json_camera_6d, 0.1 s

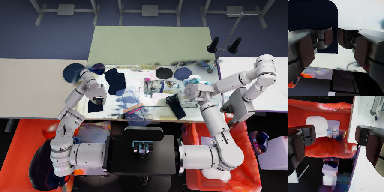R 524 150 1113, 2 48 87, 0 -88 48, 101. L -371 62 1502, 1 46 89, 99 -10 4, 23. Camera 1393, -1 -46 -89
{"right": {"position": [0.524, 0.150, 1.113], "rotation": [-1.000, 0.010, 0.017, 0.000, -0.875, 0.484], "gripper": 0.101}, "left": {"position": [-0.371, 0.062, 1.502], "rotation": [-0.112, -0.882, 0.458, 0.994, -0.103, 0.043], "gripper": 0.023}}

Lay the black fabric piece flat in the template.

{"right": {"position": [0.524, 0.151, 1.113], "rotation": [-1.000, 0.011, 0.016, -0.002, -0.875, 0.485], "gripper": 0.101}, "left": {"position": [-0.372, 0.063, 1.504], "rotation": [-0.111, -0.882, 0.457, 0.994, -0.102, 0.043], "gripper": 0.022}}
